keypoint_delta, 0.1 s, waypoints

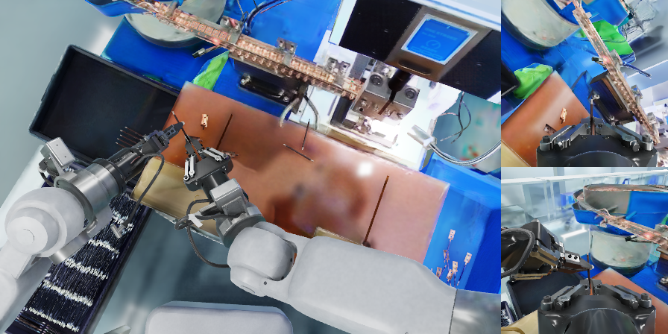R -121 669 248, -47 41 78, 86 0 51, 3. L -137 664 273, 52 49 70, 64 -77 6, 4. Camera 771, 0 96 27, 100 0 0

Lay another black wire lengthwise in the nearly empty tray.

R500499500505501503497501498 L500499499496505501502498501
